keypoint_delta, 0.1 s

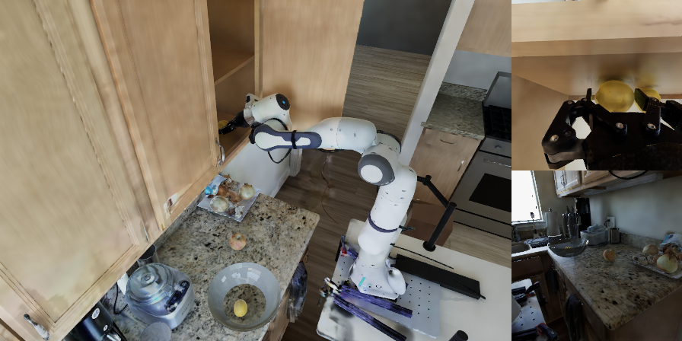R -139 738 1193, -70 58 41, -51 0 -86, 79. Camera 1273, 0 64 77, 100 0 0

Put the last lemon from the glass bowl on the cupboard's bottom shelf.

R531481480504502505499502497
